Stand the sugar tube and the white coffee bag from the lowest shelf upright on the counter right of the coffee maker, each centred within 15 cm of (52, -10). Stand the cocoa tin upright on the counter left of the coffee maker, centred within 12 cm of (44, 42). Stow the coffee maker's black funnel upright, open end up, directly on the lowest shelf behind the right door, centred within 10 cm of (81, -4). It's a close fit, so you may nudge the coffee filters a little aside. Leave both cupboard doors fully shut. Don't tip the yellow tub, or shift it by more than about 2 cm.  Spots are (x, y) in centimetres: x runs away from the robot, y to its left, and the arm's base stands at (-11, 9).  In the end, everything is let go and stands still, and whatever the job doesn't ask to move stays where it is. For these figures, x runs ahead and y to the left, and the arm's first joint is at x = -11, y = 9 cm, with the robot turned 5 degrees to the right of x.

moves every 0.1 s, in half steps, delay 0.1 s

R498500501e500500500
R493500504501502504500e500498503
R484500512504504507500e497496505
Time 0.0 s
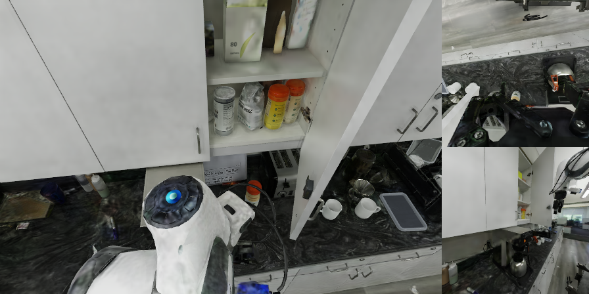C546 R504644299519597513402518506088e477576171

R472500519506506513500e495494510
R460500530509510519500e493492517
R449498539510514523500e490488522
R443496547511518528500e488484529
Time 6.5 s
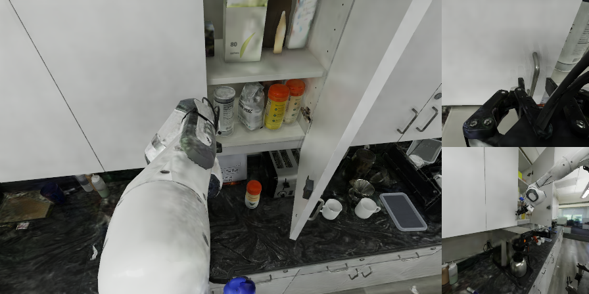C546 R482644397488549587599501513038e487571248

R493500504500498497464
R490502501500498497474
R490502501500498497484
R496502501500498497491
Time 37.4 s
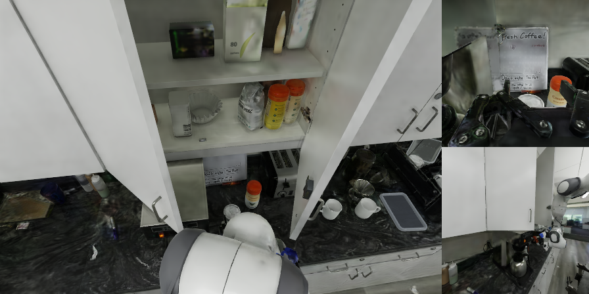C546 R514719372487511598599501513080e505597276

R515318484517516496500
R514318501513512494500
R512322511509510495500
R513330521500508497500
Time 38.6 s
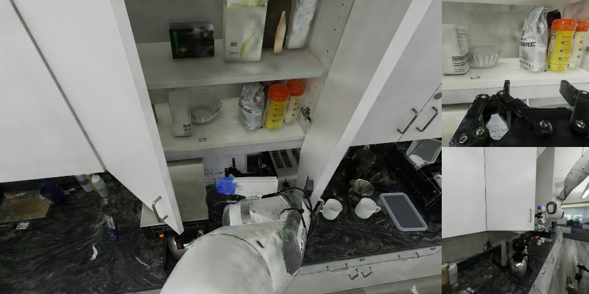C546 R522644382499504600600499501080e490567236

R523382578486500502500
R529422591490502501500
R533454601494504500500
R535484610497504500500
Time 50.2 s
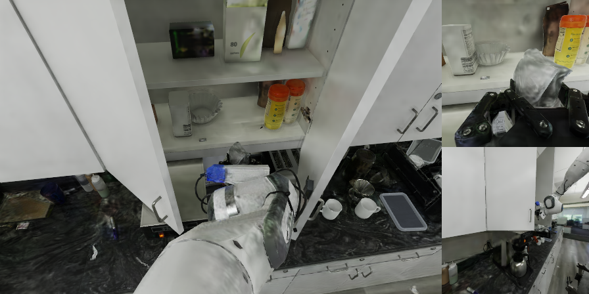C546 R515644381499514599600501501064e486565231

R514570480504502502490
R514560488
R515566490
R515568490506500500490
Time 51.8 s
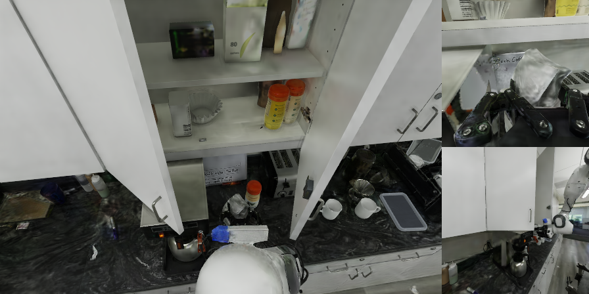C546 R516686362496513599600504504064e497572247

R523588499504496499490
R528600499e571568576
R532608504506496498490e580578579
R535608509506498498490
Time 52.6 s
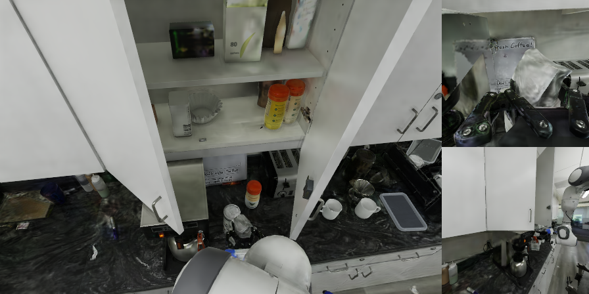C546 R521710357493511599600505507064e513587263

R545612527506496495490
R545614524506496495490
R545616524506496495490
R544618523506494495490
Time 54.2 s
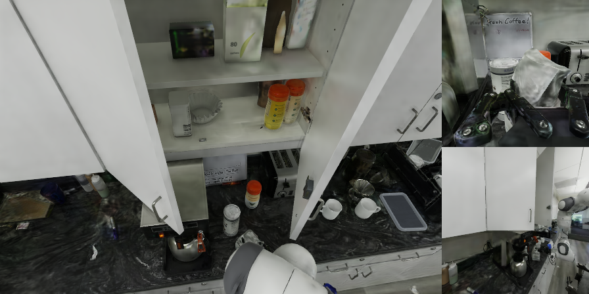C546 R532748360489507599599503511064e528624278

R510536505
R511530506503498495490
R511524506503498495490
R508520506503498495490
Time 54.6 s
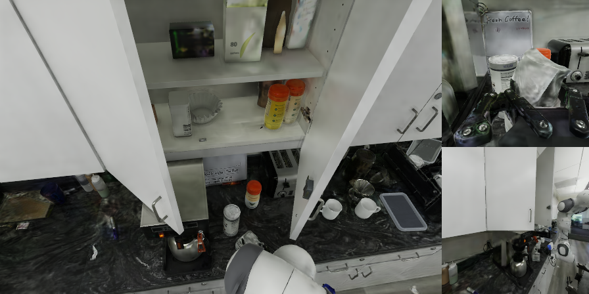C546 R532750360489507599599503511064e528627279

R507518505503498495490
R507518505e511524498
R505516503e511522498
R504514502
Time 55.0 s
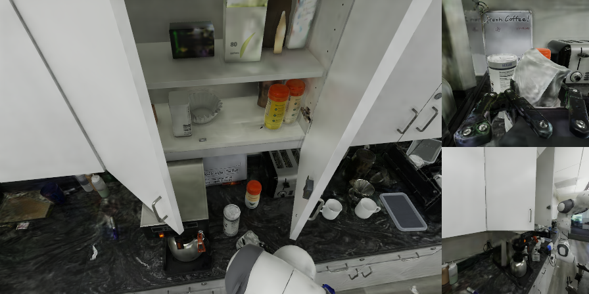C546 R533751360488506599599501512064e529628279

R503508503
hold
R500502503
hold
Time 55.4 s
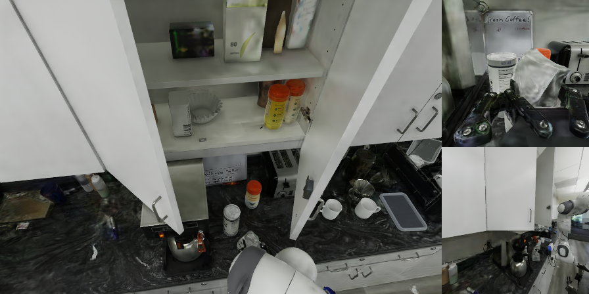C546 R533752361488505599599500512064e530630279

hold
hold
R500502500498500501524
R500502500497500500524
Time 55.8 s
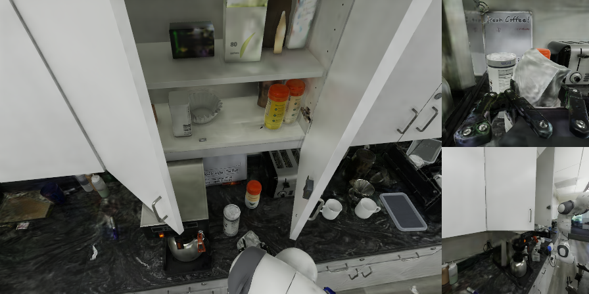C546 R533752361488504599599500512064e530631279

R500502500497500500524
R500506497497500500517
R500506494497500500508
R499506496
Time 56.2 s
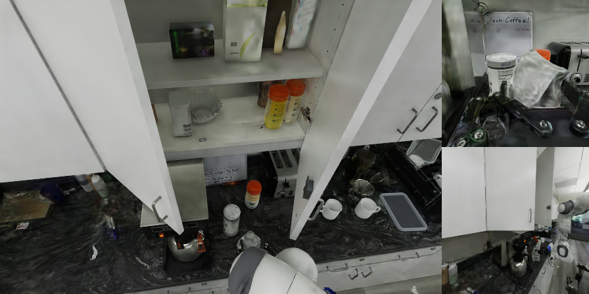C546 R533752361488504599599500512088e530631278

R499504496
R497502497
hold
hold
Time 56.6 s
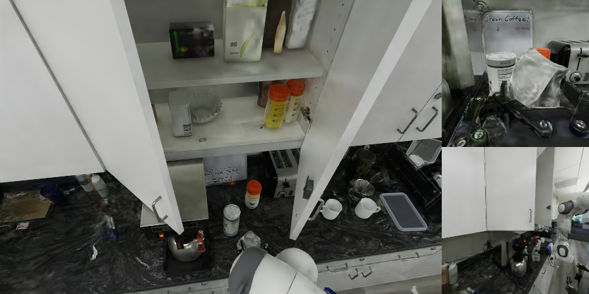C546 R533753361488505599599500512088e530630278

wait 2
R498468486
R496436474
R497396454
R500360439
R501348416500498500500
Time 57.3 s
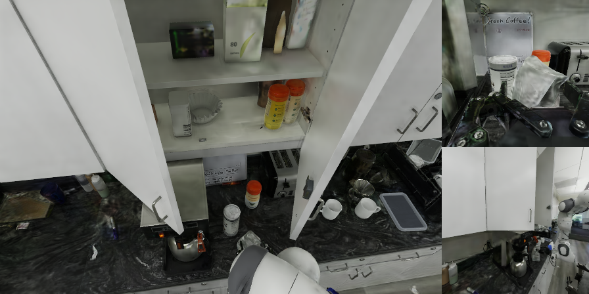C546 R533748358488506599599500512088e530625277

R500378431
R497382420
R491388410501496504464
R485386394501494504464
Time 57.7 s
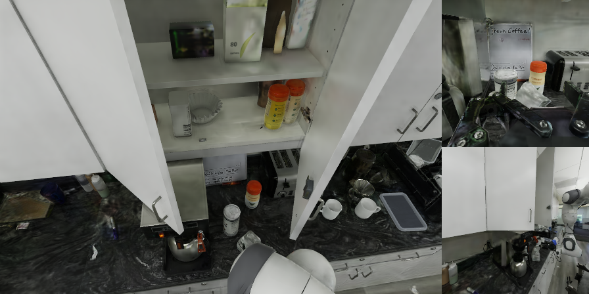C546 R533731347486508599599499514084e528607269

R472394397501494504468
R461404407500496506478
R447416421500496506488
R427440447498496504500
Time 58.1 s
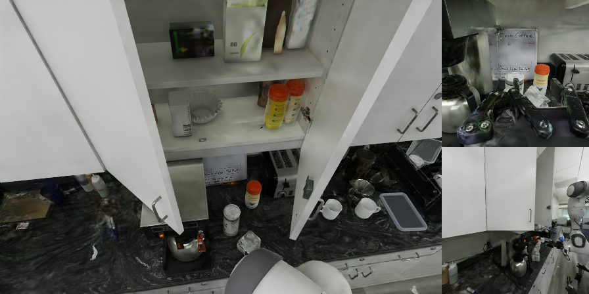C546 R530722334483510598598500518053e526597263

R414462466497496503500
R404480481494496500500
R398496496493498498500
R399506509492500497500
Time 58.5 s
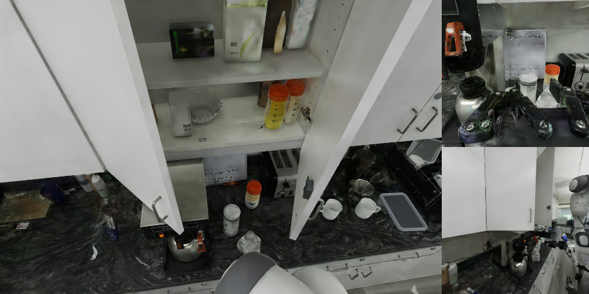C546 R518718328480512597598502520052e522591260

R404510515490500495500
R405510516492500494500
R408508516492500494500e461486513
R412506515492502494500e462486512
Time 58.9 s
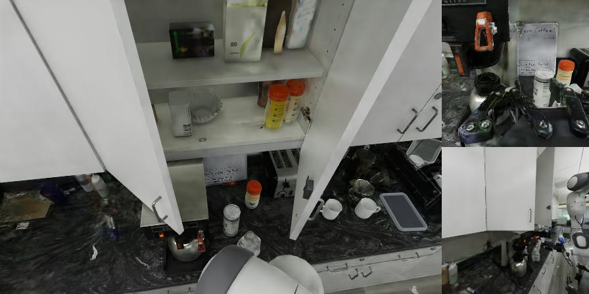C546 R501722329479517596598502521052e517590263

R413504512492502494500
R412500508493502495500
R410496507493502495500
R411484498496500495500
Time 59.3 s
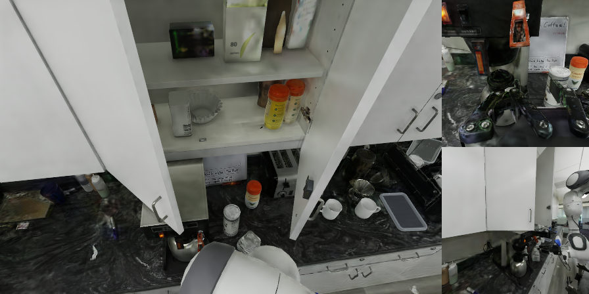C546 R489723330479520596598502521052e513590266

R413472494
R421462489502498496500
R445464492e482472479
R447450488507498496500e485468471
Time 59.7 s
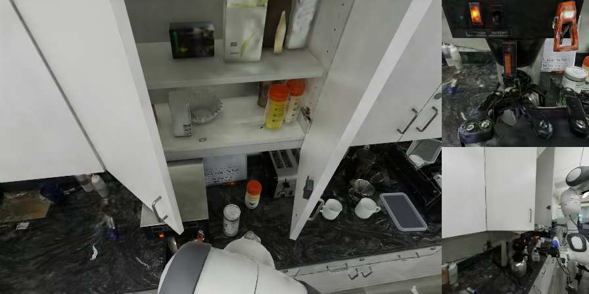C546 R474722329478522595597502522052e508588267

R446436484511498498500
R458438489511500498500
R470440497513502499500
R490452504510504499500e499478474
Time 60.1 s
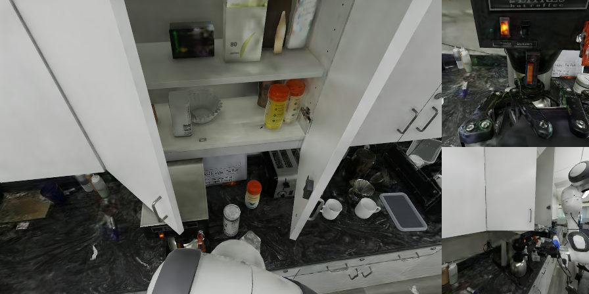C546 R465717327475520595597501526052e506586265

R502464506507506499500e506486479
R512474505507506499500
R517484504504506499500
R511486504504504499500
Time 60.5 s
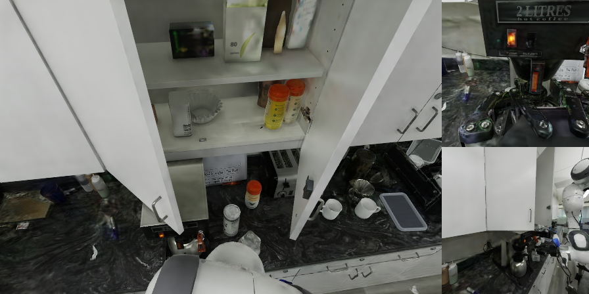C546 R463713327475517595597501525052e506584263

R507486505
R504486505
R504488502
R504492502
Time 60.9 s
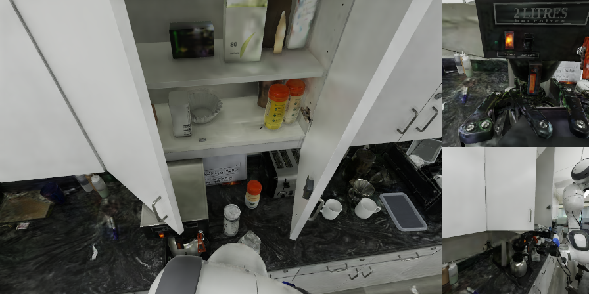C546 R464712328476516596597500525052e507584262

R503494500
hold
hold
hold
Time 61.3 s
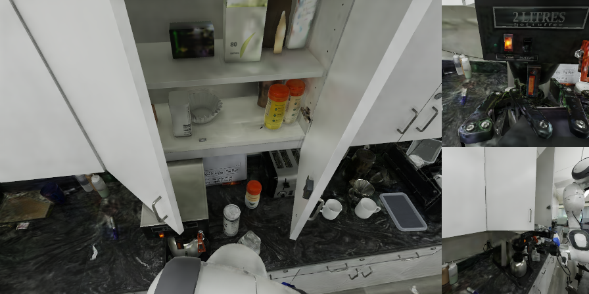C546 R464711328476516596597500524052e506583262

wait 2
R493508525501506502500
R485514550504510505500
R480516571505512503500e540554542
R475522580505512503500e552566547
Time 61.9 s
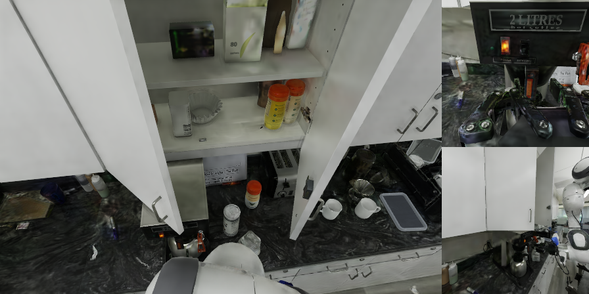C546 R465710330479514597598500521052e506584262

R479526579503510503500
R489528576500510503500
R493530565497508503500e565560526
R491528556496504501500e568556517
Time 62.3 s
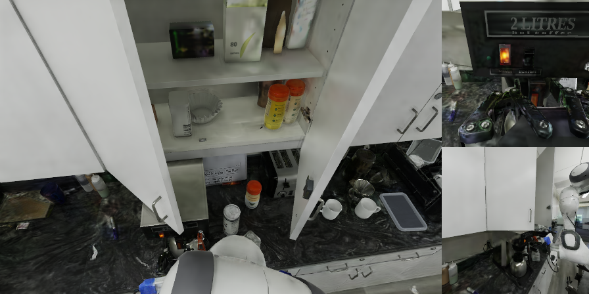C546 R462709340484510598599500516052e510588266

R495526536494502500500
R496522535
R495516534e552540505
R491514526e541534504
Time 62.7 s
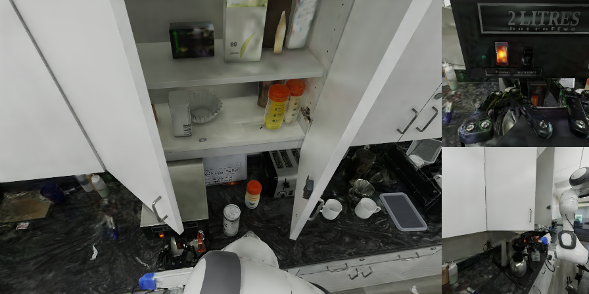C546 R462711343487512598599500514052e516592266

R490512522
R492512518
R490512516500496500460
R491512514500496500460
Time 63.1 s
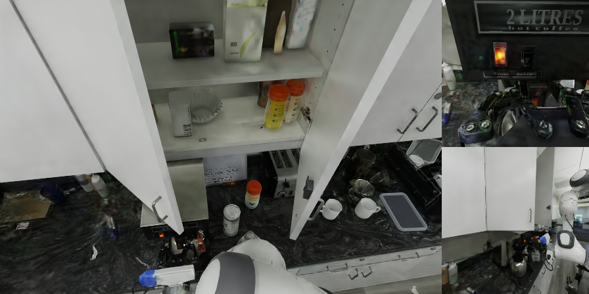C546 R462711345487512598599500513050e519594266

R492510507498496501460
R491506508498496501461
R490506506498496501466
R494502505500498500473
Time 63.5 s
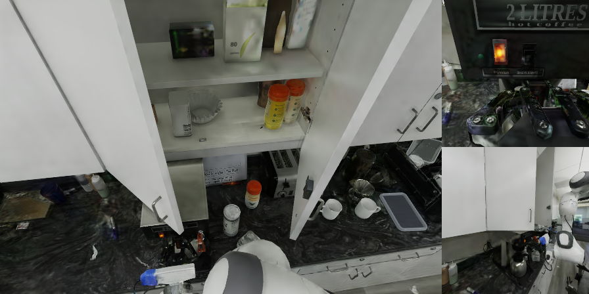C546 R462712345486512598599500514027e521595266

R494502505500498500473
R494502505500498500473
R494502505
R494502505
R494502505
R494502505
R491504484
R488506465497498503490
R495504449498496501490e540514481
R500504433e550514472
R510504420497492500490
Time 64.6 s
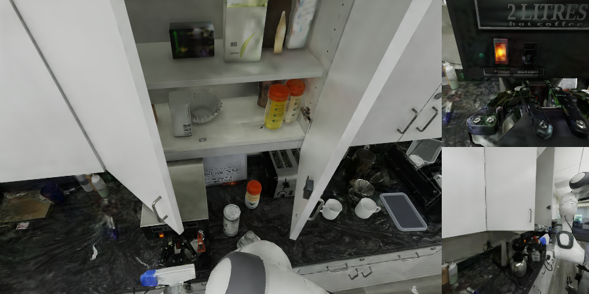C546 R462712344485512598599500515027e522596265

R516504415499490498490
R523504416497486497490e527480452
R528504420496482498490e513468451
R531506420495478497490
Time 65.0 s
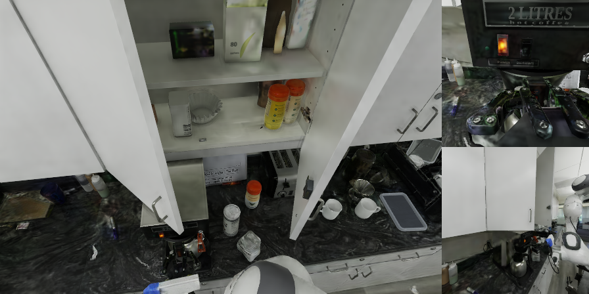C546 R464712337479511597598499521027e529597261

R534506420492476497490
R531506420490478498490
R528508423487482498490
R523508429486486499490
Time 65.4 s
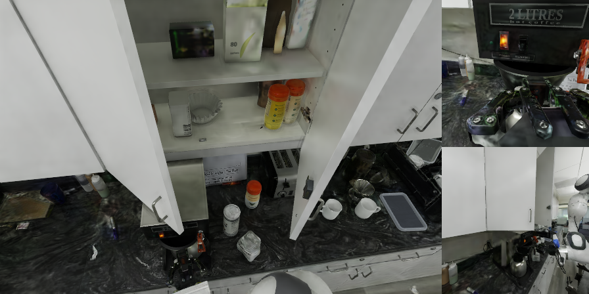C546 R467713330468510594594497533027e532595255

R520506435486490502490
R517506443486494502490
R515506444487496503490
R514506446487496503490e485470473
